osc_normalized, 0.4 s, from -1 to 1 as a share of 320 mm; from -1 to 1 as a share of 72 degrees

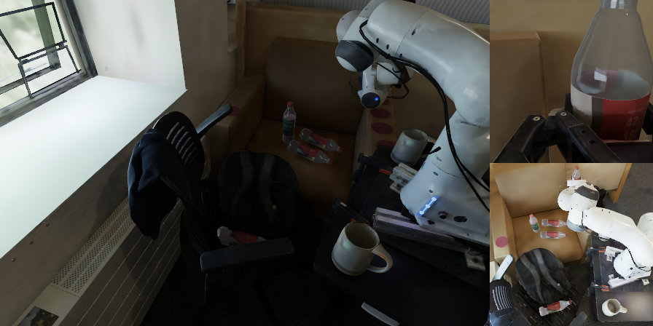R 287 -734 57, 4 -100 -7, -100 -4 0, 62. Camera 119 683 588, 43 -63 -65, -82 -57 1

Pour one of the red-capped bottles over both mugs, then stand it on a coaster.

[-0.001, 0.002, 0.000, 0.000, 0.000, 0.000, 0.50]
